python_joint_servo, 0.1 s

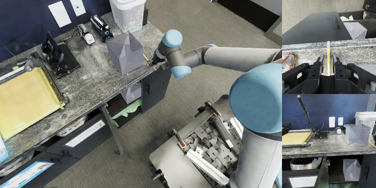R joints -191 -56 98 -152 -87 -189, 722 4 430, 35 -2 -94, 4 100 0, 17. Camera 298 384 1147, 37 -25 -89, -56 -83 0
arm.servo_j([-3.341, -0.973, 1.711, -2.658, -1.517, -3.292])
arm.gripper.move(0.017)

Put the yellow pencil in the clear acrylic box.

arm.servo_j([-3.341, -0.963, 1.718, -2.674, -1.517, -3.292])
